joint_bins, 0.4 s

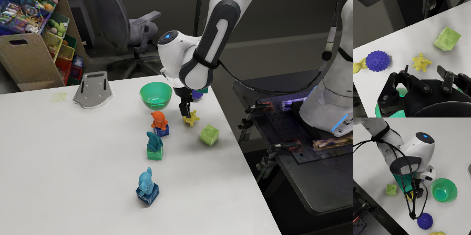R joints -9 37 -14 -127 3 149 -2, 424 -207 83, -25 -1 -97, 35 93 -10, 87. Camera 611 400 726, -14 -66 -74, -98 21 0

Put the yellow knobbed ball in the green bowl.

126 128 130 128 126 128 129 255
